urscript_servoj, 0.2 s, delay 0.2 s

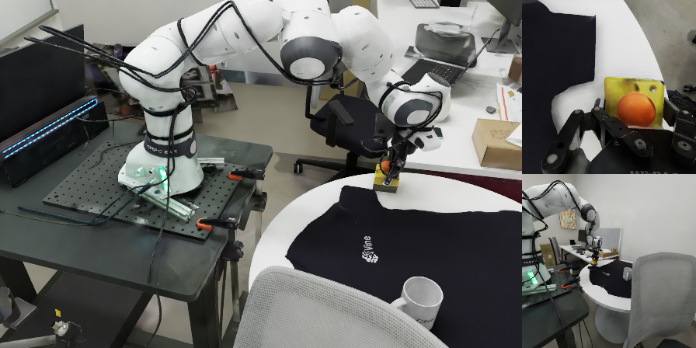R joints 3 62 31 -88 -30 128 41, 533 324 36, -25 -2 -97, -7 100 0, 76. Camera 517 -877 907, -24 76 -61, 95 31 0
servoj([0.0461, 1.0796, 0.5428, -1.5438, -0.5318, 2.2357, 0.7114])
rq_move(35)

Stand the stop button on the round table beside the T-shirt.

servoj([0.0393, 1.0627, 0.5505, -1.5543, -0.5277, 2.2241, 0.7128])
rq_move(0)
